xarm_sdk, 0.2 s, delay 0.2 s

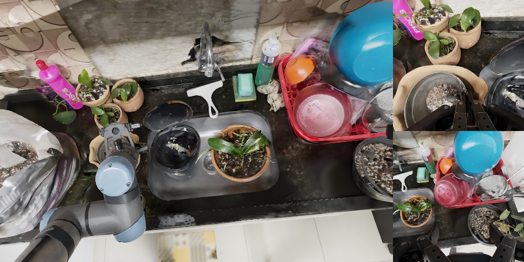R 373 -373 414, 45 -3 -89, 0 -100 3, 87. L 445 286 130, 53 23 -82, 27 -96 -9, 7. Camera 154 6 895, 41 7 -91, 3 -100 -7
right.set_servo_cartesian([372.7, -373.4, 414.3, 178.3, -26.5, 0.5])
right.set_gripper_position(847)
left.set_servo_cartesian([445.4, 285.5, 130.2, -173.6, -34.7, 12.0])
left.set_gripper_position(72)

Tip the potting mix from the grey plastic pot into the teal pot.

left.set_servo_cartesian([445.5, 285.4, 163.3, -173.6, -34.8, 12.0])
left.set_gripper_position(0)
